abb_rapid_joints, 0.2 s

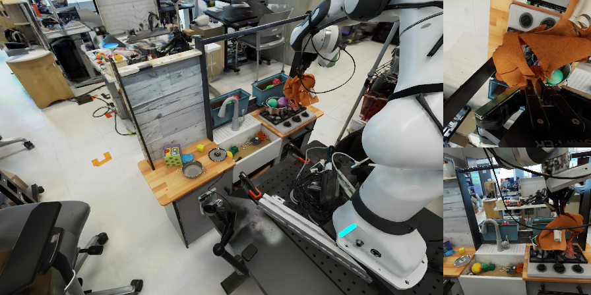R joints -33 44 -3 -88 8 153 -59, 640 -466 277, 28 -19 -94, -25 93 -26, 14. Camera -15 472 781, 60 -40 -70, -56 -83 -1
MoveAbsJ [-33.2,43.7,-3.3,-88.4,8.2,152.9,-58.9], vmax, fine, tool0;
g_MoveTo 14.2;

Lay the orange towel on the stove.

MoveAbsJ [-35.2,50.3,-2.9,-78.8,7.2,151.0,-62.8], vmax, fine, tool0;
g_MoveTo 0.0;
